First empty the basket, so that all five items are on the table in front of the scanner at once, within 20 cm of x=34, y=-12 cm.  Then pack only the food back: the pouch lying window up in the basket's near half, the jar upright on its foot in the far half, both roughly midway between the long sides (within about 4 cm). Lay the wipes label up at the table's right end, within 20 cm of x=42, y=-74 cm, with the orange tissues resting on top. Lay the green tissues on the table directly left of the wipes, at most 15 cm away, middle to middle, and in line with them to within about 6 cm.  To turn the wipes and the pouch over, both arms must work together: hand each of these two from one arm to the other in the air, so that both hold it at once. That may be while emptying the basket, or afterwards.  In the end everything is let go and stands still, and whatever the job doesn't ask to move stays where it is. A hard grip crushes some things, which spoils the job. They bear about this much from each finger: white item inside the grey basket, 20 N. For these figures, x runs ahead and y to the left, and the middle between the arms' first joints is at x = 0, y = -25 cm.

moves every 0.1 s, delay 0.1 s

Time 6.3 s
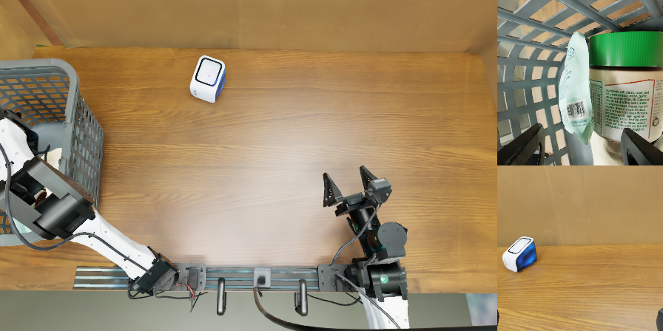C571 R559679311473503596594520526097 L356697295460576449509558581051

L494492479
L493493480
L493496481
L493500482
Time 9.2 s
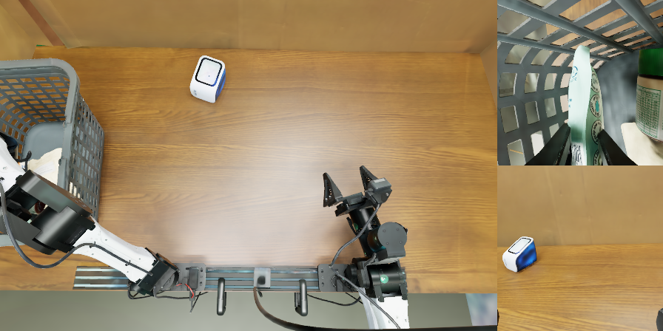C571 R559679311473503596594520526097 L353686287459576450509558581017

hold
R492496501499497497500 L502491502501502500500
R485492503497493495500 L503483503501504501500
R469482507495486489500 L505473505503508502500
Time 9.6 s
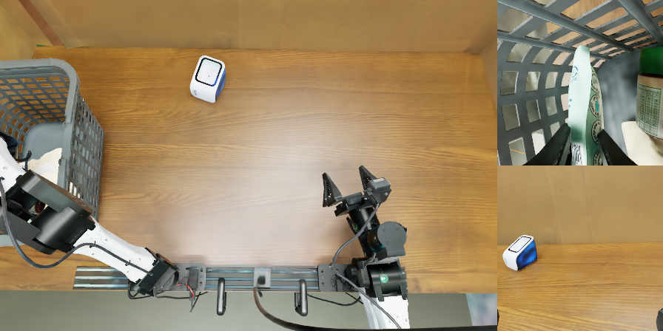C571 R558680311471506596594520527097 L354685287459576450509558581017

R456466510496480486500 L507467507504510501500
R440455515497473483500 L510463509505513500500
R431453519497468482500 L513463511506514499500
R425453521497466482500 L521457516509518499500
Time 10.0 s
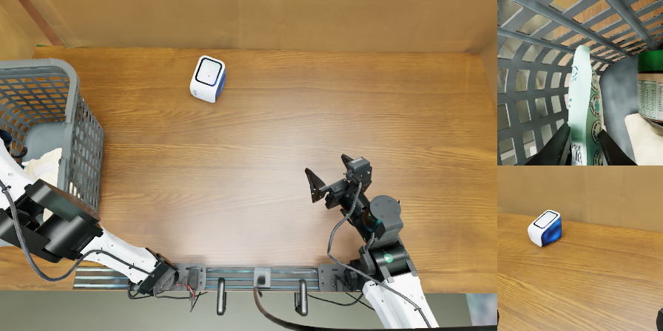C571 R544674316454523586589512544097 L356673289451576458513554583017

R423455520497464484500 L526450520511522499500
R422454519498464487500 L535442526515526498500
R422452519498463490500 L540439529518529498500
R421453518498463493500 L546442533519532497500
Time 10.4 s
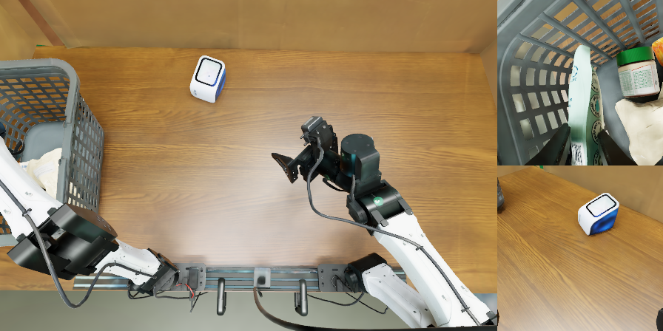C571 R518665326433548556567507574097 L367650294441579482531542585017

R419450518498463496500 L550446536520534496500
R425456515499466499500 L556452540520536494500
R432460512500470501500 L560457542520538494500
R448468507501476502500 L563467544519538492500
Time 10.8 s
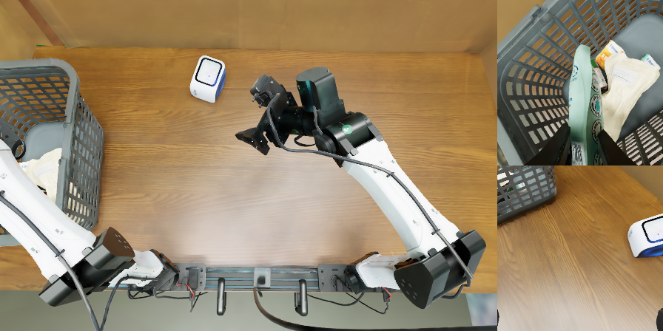C571 R496654334422557527540512591097 L383630303441579520558523578017

R459473504502481504500 L565474544517538490500
R475480499503487504500 L567489543515538486500
R485486497503491504500 L569499544513537484500
R491490495502494503500 L576513544511538479500
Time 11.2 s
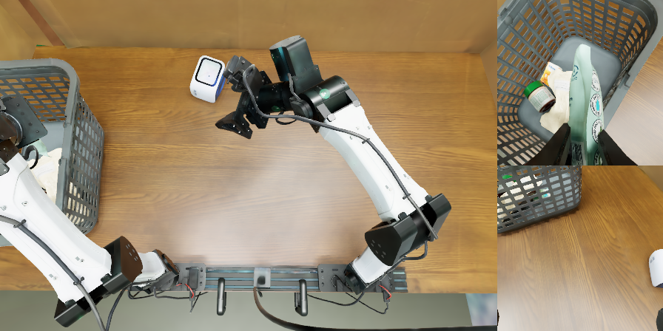C571 R488650337419556517529513595097 L401622311457577547580508560017

R492491496501496502500 L581524546508538475500
R493493496501496502500 L582535546506538470500
R493493497501496502500 L583540545504537468500
R494496497501497502500 L583542541503535466500
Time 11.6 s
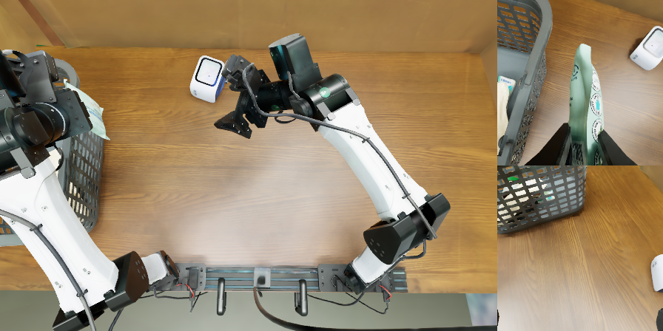C571 R487648336418555515526512596097 L424628323493577563595486528017

R496497498 L585542537502534465500
R498499499 L579538531501530466500
L573534525499527467500
L558526518499521472500
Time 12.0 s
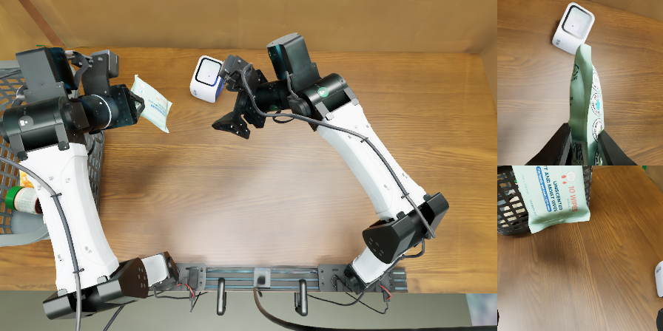C571 R486648335417555514524513596097 L447640334534572560591459498017

L545524514497517476500
L528518509496511483500
L518514506496508487500
L511510504498505491500
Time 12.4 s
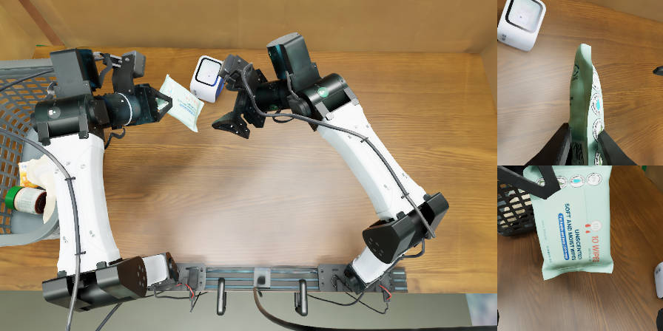C571 R485647335417554514524512596097 L458645337553565554582445487017

L509510504498505492500
L508511504498504493500
L508510504498504493500
L506509503498504494500
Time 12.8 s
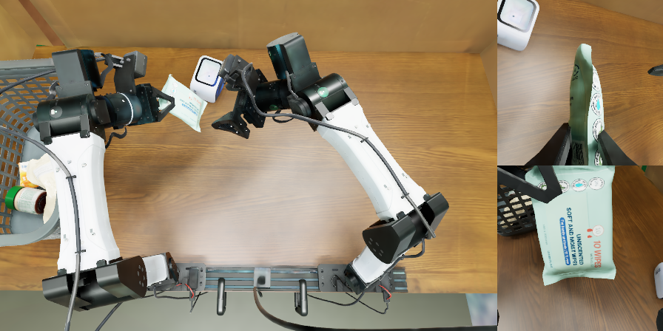C571 R485647335417554514524512596097 L459645337556564553580442486017

L505506502498503496500
L503502501
hold
hold
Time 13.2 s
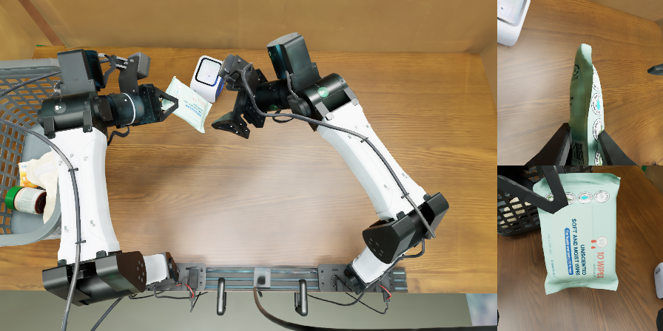C571 R485647335417554514524512596097 L461647338560562550577438485017

hold
hold
hold
R494501501501499497500
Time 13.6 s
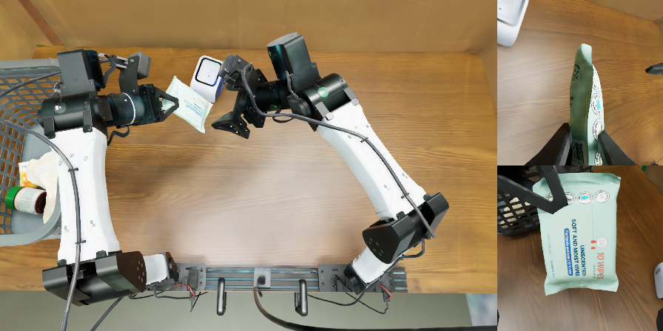C571 R485647335417554514524512596097 L461647338560562550577438485017

R487502503501498494500
R476506505503497491500
R469509508505498490500
R470514508505499492500
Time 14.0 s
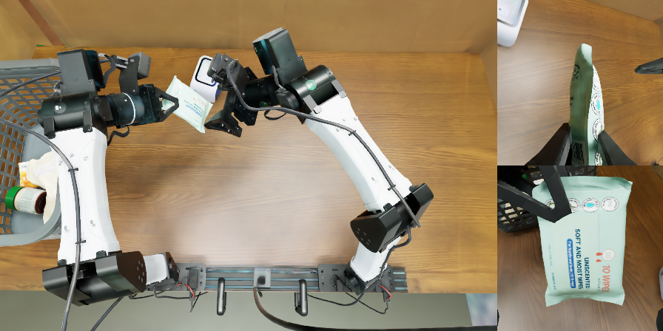C571 R480649336420559510521512597097 L461647338560562550577438484017

R475518509504501495500
R482517508503502497500
R485514508502502498500
R487512505
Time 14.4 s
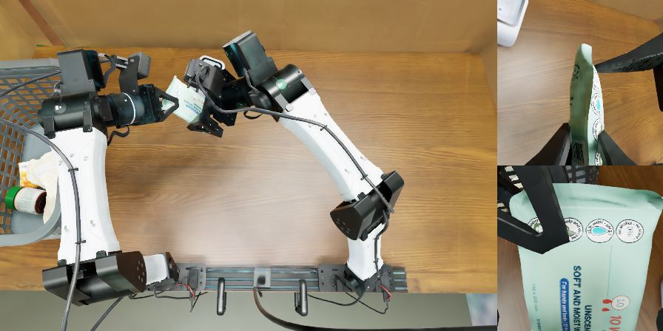C571 R470654338422562511519507598097 L461647338560562550577438484017

R488511505
R492506504500503499495
R497501504500503500495
R500497503500503500490
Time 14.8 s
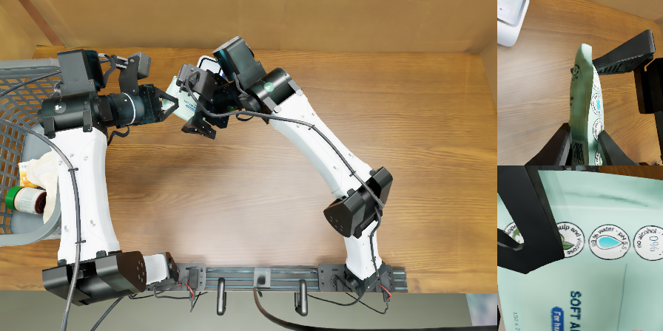C571 R467659338423563511519506598093 L461647338560562550577438484017

R501498503500502500490
R501498503500502500490
R501498502500502500490
R501498502500502500490
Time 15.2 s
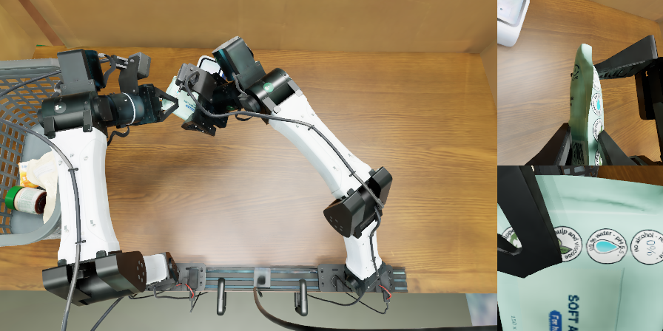C571 R466658339423563511519506598080 L461647338560562551577438484017

R501498502500502500490
R501498501500501500490
R500498501500501500490
R500498501500501500490
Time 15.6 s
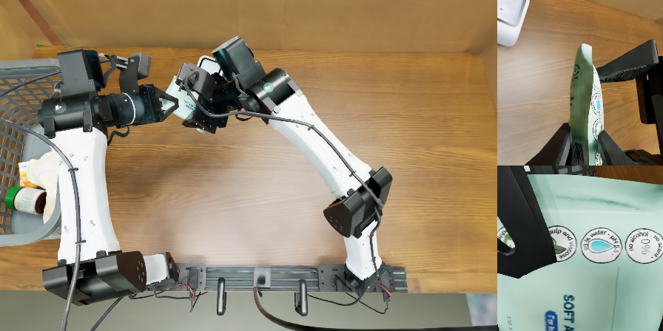C571 R467659339424563512520506598071 L461647338560562550577438484017

R500497501500501500490
R500498500500501500490
R500498500500500500490
R500498500500500500505
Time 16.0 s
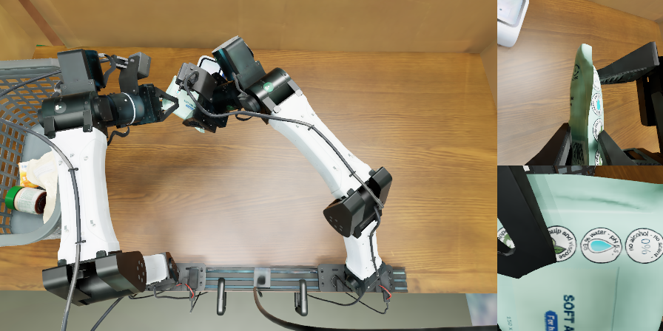C571 R467658339424564512521506598068 L461647338560562551577438484016

R500498500
hold
hold
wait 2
L499500500500500500514
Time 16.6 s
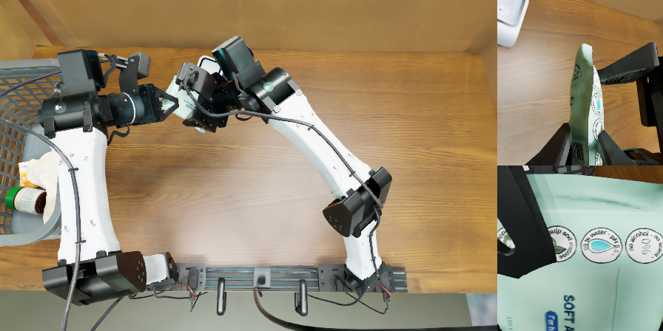C571 R467658339424564512521507598068 L461647338560562551577438484016

L499500500500500500510
R506505501498502499500 L499500500500500500518
R512514501495503496500 L499500500500500500512
R526530503490508490500 L495495496500500500507
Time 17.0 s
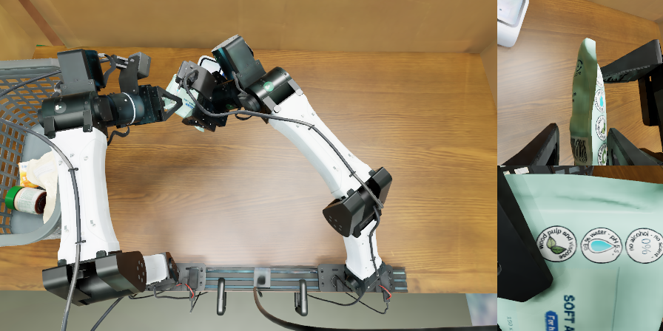C571 R467658339424564513522507597068 L461647338560562551577438484036

R538545503486512485500 L490490491
R553559507482517479500 L479476483
R562562509482521477500 L469461478505500501500
R565562509484523476500 L455460476507494505500
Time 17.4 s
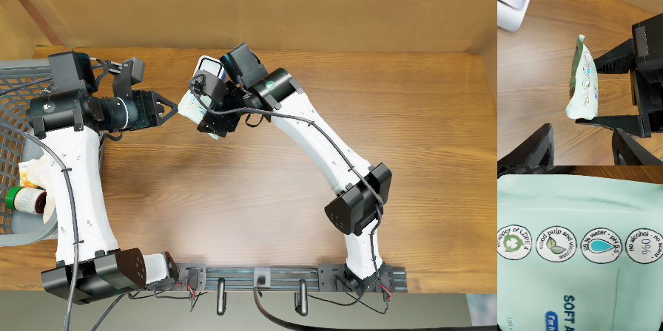C571 R477671340436576510536518592068 L457646333560565547577437490039

R567565508484523474500 L446466476508489510500
R567564506486523473500 L435481476506484513507
R566567507487523472500 L428491475503480516506
R566577505487524469500 L423501474501480516514
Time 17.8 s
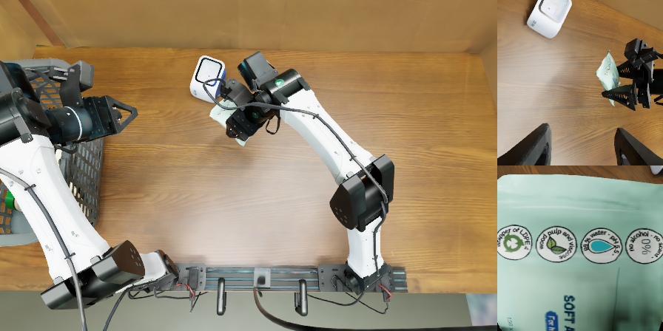C571 R498690343462592510564518575068 L434638324543569558583444504045

R566584504487524467500 L423504473499480515511
R557582500489520470500 L425508474498483513516
R548575497491516473500 L427512476496485511511
R533559495494510481500 L426518477495487509516
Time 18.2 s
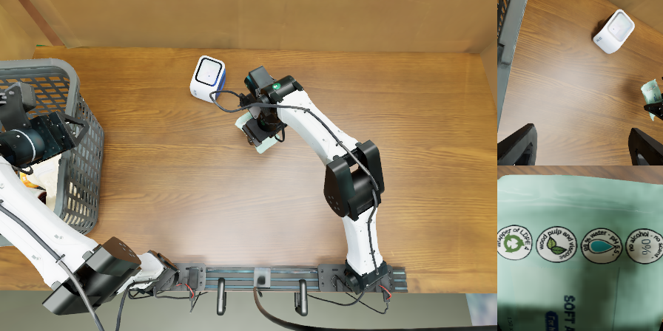C571 R511710345487599504580508559068 L411641317523574563586454523063

R523547495496506488500 L426521476495489509511
R517537492497503492500 L430525476495493510515
R515533490496501494500 L434528477494496511510
R514526488495500494514 L446538477491502512509
